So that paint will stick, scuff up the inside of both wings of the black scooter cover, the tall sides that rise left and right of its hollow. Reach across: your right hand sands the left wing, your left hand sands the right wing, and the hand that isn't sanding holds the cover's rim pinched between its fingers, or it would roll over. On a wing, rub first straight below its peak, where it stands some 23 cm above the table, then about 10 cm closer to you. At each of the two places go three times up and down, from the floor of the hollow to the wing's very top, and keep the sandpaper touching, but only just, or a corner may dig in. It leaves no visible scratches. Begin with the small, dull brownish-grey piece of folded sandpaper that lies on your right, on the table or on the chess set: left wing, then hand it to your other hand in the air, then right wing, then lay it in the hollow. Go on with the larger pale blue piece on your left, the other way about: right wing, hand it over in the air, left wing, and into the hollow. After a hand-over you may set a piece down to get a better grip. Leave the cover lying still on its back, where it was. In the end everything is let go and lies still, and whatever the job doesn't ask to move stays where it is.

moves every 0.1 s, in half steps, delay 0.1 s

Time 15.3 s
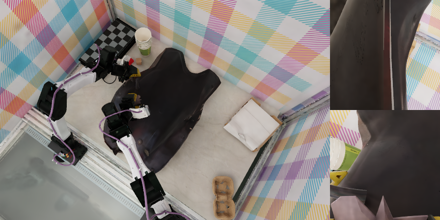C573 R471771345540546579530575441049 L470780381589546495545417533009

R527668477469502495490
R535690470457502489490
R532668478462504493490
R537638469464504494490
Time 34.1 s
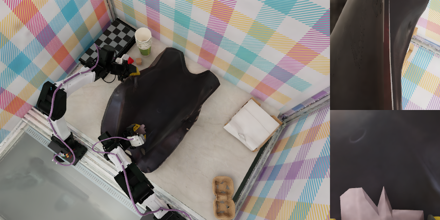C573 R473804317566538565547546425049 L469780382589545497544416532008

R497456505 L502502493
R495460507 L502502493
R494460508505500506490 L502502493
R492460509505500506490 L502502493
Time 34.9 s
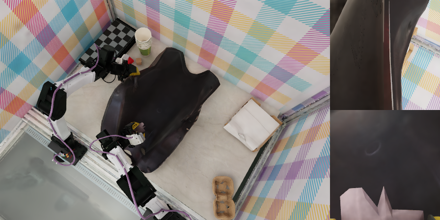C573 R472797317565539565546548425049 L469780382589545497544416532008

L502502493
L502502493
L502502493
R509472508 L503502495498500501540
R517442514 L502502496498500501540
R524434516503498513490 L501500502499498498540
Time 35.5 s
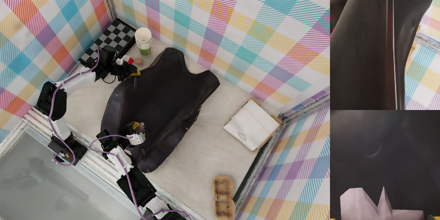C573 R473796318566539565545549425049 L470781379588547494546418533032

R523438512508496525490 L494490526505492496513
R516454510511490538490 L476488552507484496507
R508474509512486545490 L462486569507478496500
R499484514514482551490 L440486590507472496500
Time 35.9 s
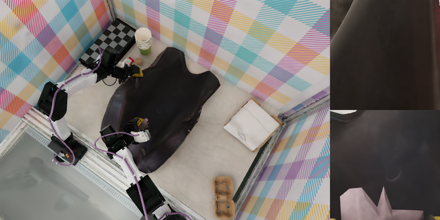C573 R478784319561543567538558428049 L470782378588547491547419534059

R493480519520480554490 L425486603507468496500
R488474523525476555490 L413454598538468499500
R487466524529474556490 L406422587569470501500
R485460529535470554490 L420392539590478505500
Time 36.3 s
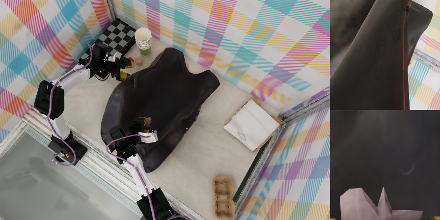C573 R482780320545550573525572435049 L458783389588548504543418537059

R483452533538466551490 L437364503603486504500
R482444534543462547490 L452360478608490503500
R479434537547458546490 L460372468606492504500
R477426535552454540490 L465384462605490506500
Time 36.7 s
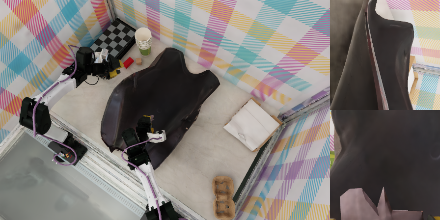C573 R485774322526548584511585448049 L448768384586543526544410503059

R476416534557452536490 L466384460603490504500
R476406534560450528490 L469380458603488501500
R476396531565446524490 L474374454604488499500
R475380529570444514490 L495378444602494497500
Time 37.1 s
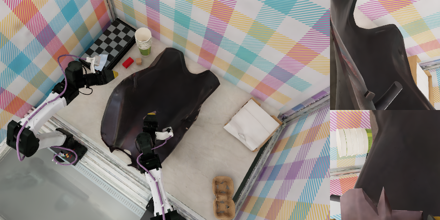C573 R488768325506534594501594466049 L445756371587532539546419464059

R475368526575444508490 L511384436601498495500
R467386517562454502490 L551418436592506500500
R463418505546466498490 L577450440584510503500
R460454500529474497490 L583466434579510504500
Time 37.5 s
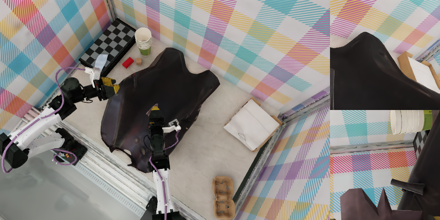C573 R490755330490511599498599489049 L451747354591517537540442429059

R467472499520482496490 L575472428577508501500
R473478499519486497490 L547460413579506491500
R477480501519488497490 L526444404578504481500
R482482500516490497490 L519458405570506480500
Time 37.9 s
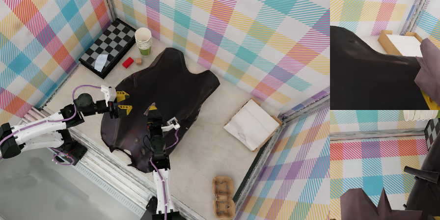C573 R487752330484506598499600493049 L465751333596514522526471408059

R487484500514494498490 L520462407563508478500
R494478500513496500490 L512454456543498477500
R497478500511498501490 L503450500527486477500
R500484500508500501490 L499444533515480477500
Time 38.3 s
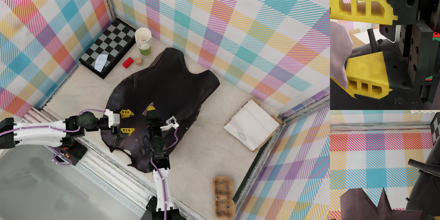C573 R485751330480502598500600498049 L469754314599509510510498401059

R500492500 L499450535507480478500
L497456534503482482500
R503504500 L497458531503484482500
R501506502 L498462525501486483500
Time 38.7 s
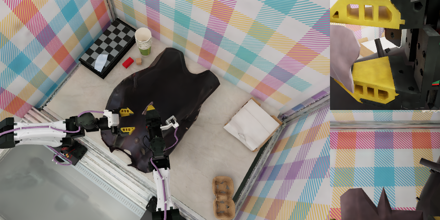C573 R485750330480499598500600501049 L469751316599505514514500401059

R501506502 L500468518501490486500
R501504502 L499478511499494490500
L498486507
L500492503
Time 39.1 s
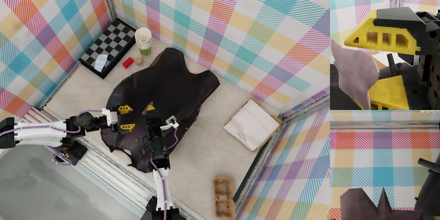C573 R485750330480499598500600501049 L469748318598500518518500402059

hold
hold
hold
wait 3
L534498506500502503484
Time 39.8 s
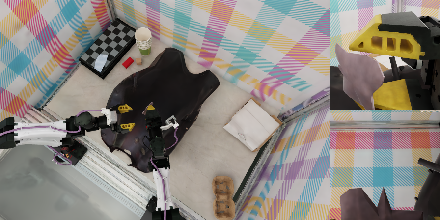C573 R485750330480499598500600501049 L469748319598499519519500402059

L565498515500504503484
L578492518500504500491
L570484514502504496500
L546474505504504492500
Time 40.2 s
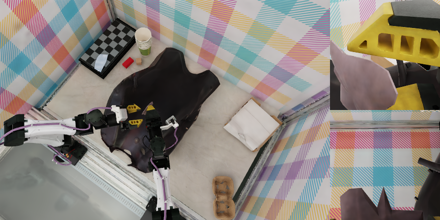C573 R485750330480499598500600501049 L478752322598505520520500402044

L537460503504502486500
L523466502504500486500
L513476500504500492500
L507478496502502493500
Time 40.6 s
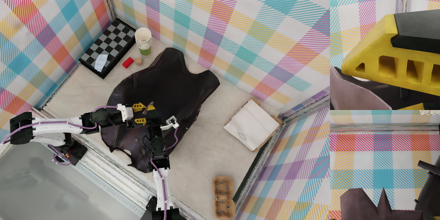C573 R486750330481499598500600501049 L483750323598502520520500402044

L506478495502502493500
L506478495502502493500
L506478495502502493500
L506478498502502493500
L504480499502502493500
L503482497503502495500
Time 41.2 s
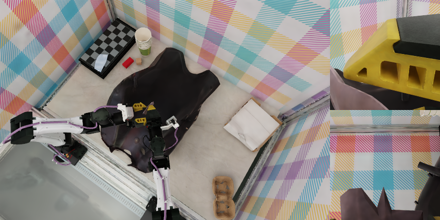C573 R486750330482499598500600501049 L483749324598501521521500402044

L502490496
L502494496
L500496497
L500496497
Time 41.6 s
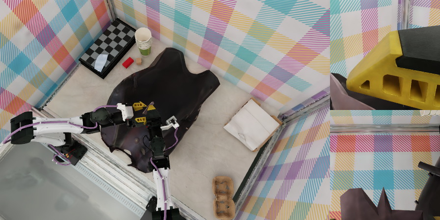C573 R486750330482499598500600501049 L484748324598500521521500402044

L500498494
L500498494
L500500494
L500500497
L495498522500502500460
L490498547500502500460
L495498531500504500475
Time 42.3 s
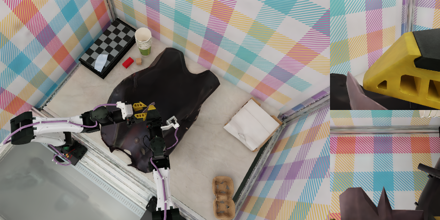C573 R487750330483499599500600501049 L483748327597499523523501403018

R486500496497494500490 L499500508500506500489
R487500498500494500490 L500500506497502500490
R487500498500494500490 L500500506497500500490
R487500498500494500490 L500500506
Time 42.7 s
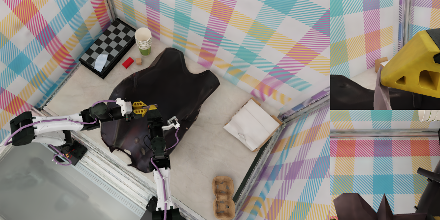C573 R488750330484499599500600501049 L482748328598499519519501402011

R487500498500494500490 L500498506
R487500498 L501500504
R490500498 L501500504
R490500498 L501500504
R490500498 L501500504
R490500498 L501500504
R490500498 L501498504
R490500498 L501500504
R490500498 L501500504
R490500498 L501498504
R490500498500496500534 L501498504
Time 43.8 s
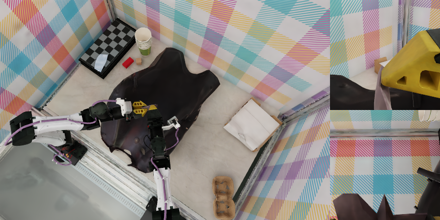C573 R488750330484499599500600501049 L483748328598499519519501402010

R490500498500494500534 L501500504
R492500499499496498529
R535496507500516500500 L496514501
R568488466502522499500 L496522501500498506490
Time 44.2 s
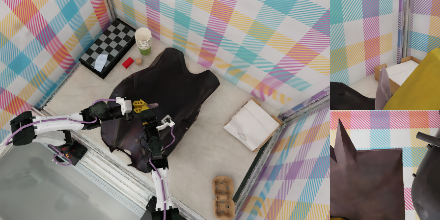C573 R479751329471501596500600499081 L483745329598497519519501402010

R585480420502520499500 L496522501
R593490390502520499500 L496522501
R583500388503516500500 L494522500
R555516435499514498500 L494520500
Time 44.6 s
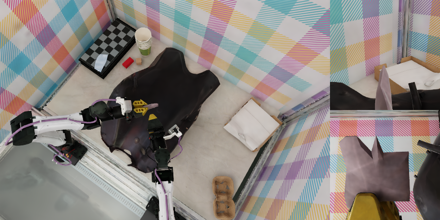C573 R489747316475498597500600502081 L483745329598497519519501402010

R536528475494512500500 L496516498
R523522502493510501500 L497506500
R522518505496512501500
R525514505497514500500
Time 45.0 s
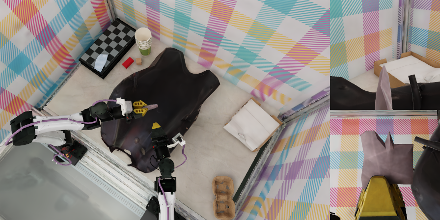C573 R491749310474499596500600501081 L483747329598499519519500402010

R528512505497516500500
R528508505500514500500
R524504506500512500500
R517502504500510500500
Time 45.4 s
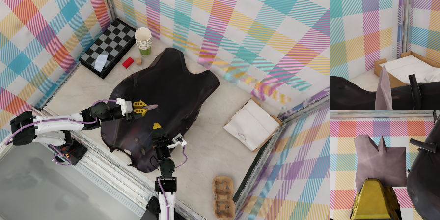C573 R492750310476500597500600500081 L483747329598499519519500402010

R510496502503506500500
R504494502
R500494500
R500494500
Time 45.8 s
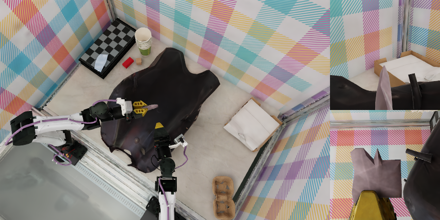C573 R494751310479501598500600499081 L483747329598499519519500402010

R497492500
R497492500
R497492500
R497492500
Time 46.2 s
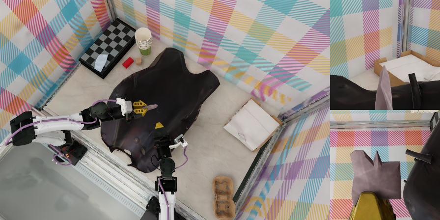C573 R494751310480501598500600499081 L483747329598499519519500402010

R497494500
hold
hold
hold
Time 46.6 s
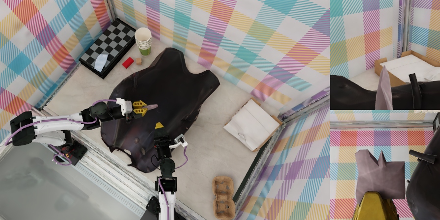C573 R494750310480500598500600500081 L483747329598499519519500402010

hold
R524478535497502497478
R551456569496504495478
R579428590496506493488
R587414587498504491500
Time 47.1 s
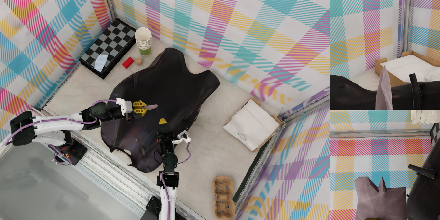C573 R500748317484501599500600499061 L483747329598499519519500402010

R597430543497504490500 L496506498474492504490
R606456510492506491500 L493514495447484506490
R608492461485510492500 L499542496425474514490
R602512432482510494500 L511564491416470519490
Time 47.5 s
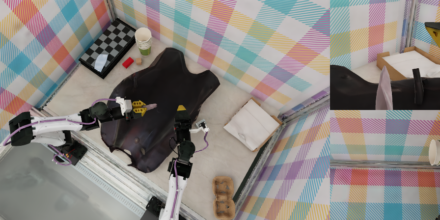C573 R520736325493499600504600501060 L482749329597504524524490403010

R596546443473506502500 L515568496415464520490
R594570462467502510500 L513562500415458517490
R580612495457492521500 L510566499418450517490
R571634519452486527500 L509570498421444518490
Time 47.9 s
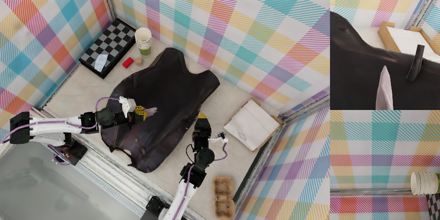C573 R540741317504509600503600491060 L482757326592524533540459418010

R560634528455482533500 L506574498426436518490
R555624527460480534500 L503576500431430517490
R549618527466478537500 L497580503440422516490
R545620528468476540500 L493582504449418514490
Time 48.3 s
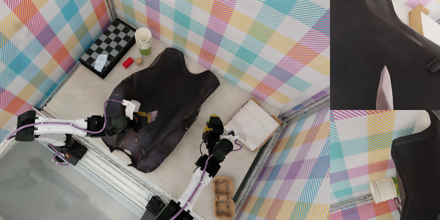C573 R554764322497531595487594469060 L484766324578544544562440450010

R493610538472466542500 L490584506463412513490
R444598545477456541500 L485584507475406511490
R402556542483454530500 L482588510491408508490
R379520540491456521500 L476592512502412506490
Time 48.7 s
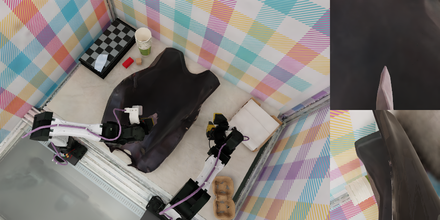C573 R557783328480542589476586454060 L486777323555558560578438489010

R382490524496462511500 L468606514508436506490
R397480511499470508500 L466612516510458505490
R436482499498480507500 L476594512507478502490
R462482493498488507500 L492582506504490502490
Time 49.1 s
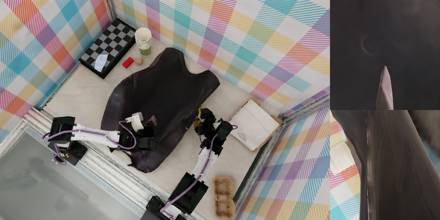C573 R540785334463542583481584449060 L483794324534560573580441512010

R477482488498492507500 L507554502
R478484487497492505500 L507534502
R481484487497492505500 L500526503
R481484487497492505500 L495526504504496505490
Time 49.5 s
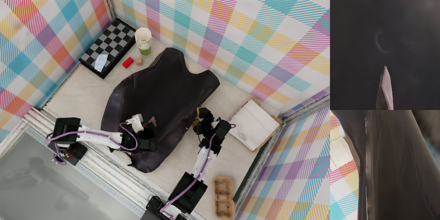C573 R539785334462542583481584449060 L484797324535559573577438513010

R482482489497494505500 L493528504504496507490
R488484492498496504500 L490530503504496507490
R493488498 L490526503504496507490
R496494501 L493518504502496506490
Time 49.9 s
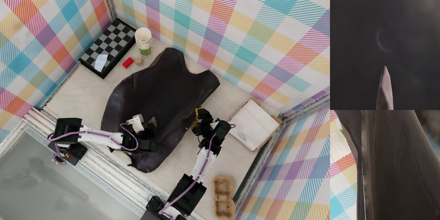C573 R537784332460542581480583448060 L484799324534559573578439513010

L497506503
hold
hold
L500496500
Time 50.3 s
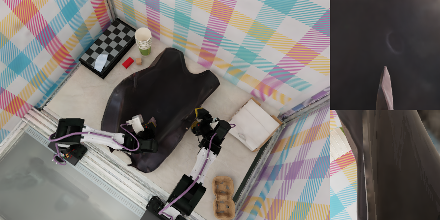C573 R537783332459542581480583447060 L483801324533559574578439514010

hold
hold
L502496499
L502496499
L503496497
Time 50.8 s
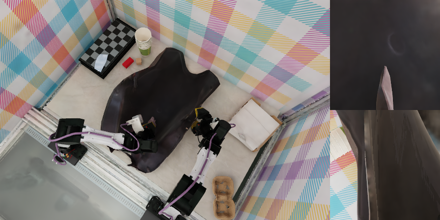C573 R537783332459542581480583447060 L483801325532559574579440514010

L504496499
L504496499
hold
hold
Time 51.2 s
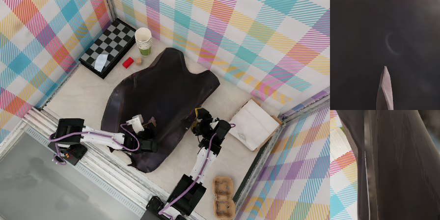C573 R536783332459542581480583447060 L483800325532559574579440514010

hold
hold
R503500500502500499460
R504500502502500499460
R501500502502500499460
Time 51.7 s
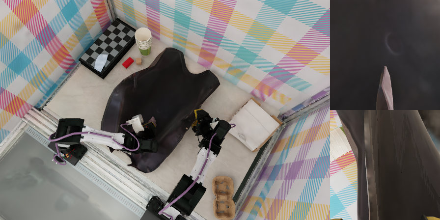C573 R536783332459542581480583447032 L483800324532559574579440514010

R503500500502500499478
R503500500500500500492
R500504500498500504493
R500504500498500504493
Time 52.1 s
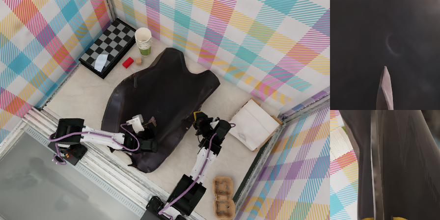C573 R537783333459541582482584449008 L484800324532559574578440514010

R500504500498500504493
R500504500
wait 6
L514502488499504490490
L527502477499506480490
L553474460497508471490
L572448449496510467490
L566408454496510464490
L557370459496508459490
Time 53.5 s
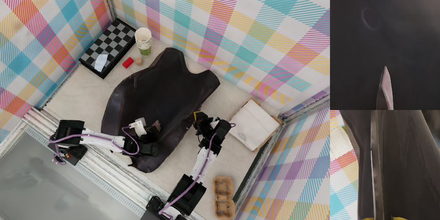C573 R537783333459541582482584449008 L490796319541556572573432511010

L541360465495508460490
L537342463493512458490
L539330462493512451490
L534338469493512451490
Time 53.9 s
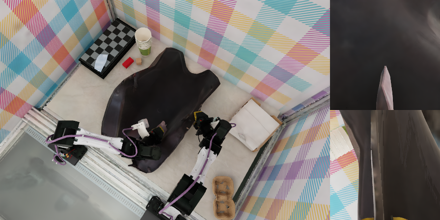C573 R537783333459541582482584449008 L497782314551550570563423509010

R497502497 L532364473494512455490
L532382473493512458490
L529412470492514462490
L525434468489516465490
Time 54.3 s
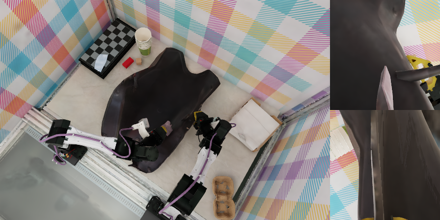C573 R537783333459541582482584449008 L501767310561542568550414509010

R499502498 L532442470491510471490
L538448470493504477490
R499502498 L512450492497504497490
L483458514501506517490
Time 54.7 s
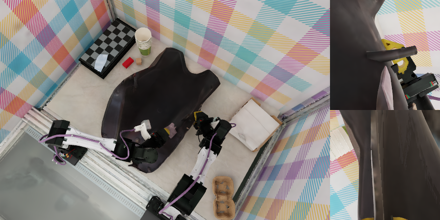C573 R537783333459541582482584449008 L505761306567537565541409510010

L450518537505502537490
L433556544507502549490
L445598544506496535490
L460632536503492521490
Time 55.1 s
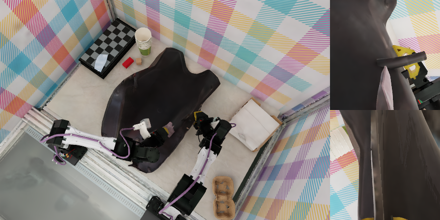C573 R537783333459541582482584449008 L502765309560545566554416508010

L469638529501492517490
L482624528502490514490
L480612535500490516490
L471616537500492521490
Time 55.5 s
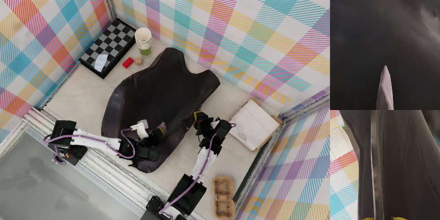C573 R537783333459541582482584449008 L495784313550550570565424508010

L454606542498492525490
L442594546498492528490
L444570545496492527490
L446558541493494529490
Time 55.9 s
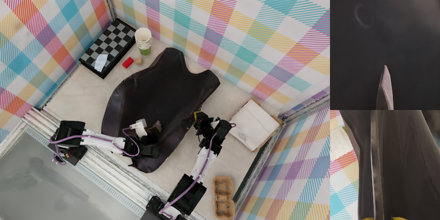C573 R537783333459541582482584449008 L489798319540555573574433510010

L478516514494502508490
L504482486492508488490
L536464465492510478490
L564448451490510469490
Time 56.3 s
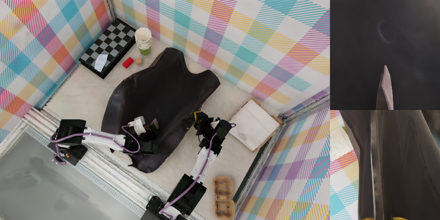C573 R537783333459541582482584449008 L487801322536558573576437512010

L565400450493510461490
L556360458494508455490
L541354465495508460490
L537338463495512457490
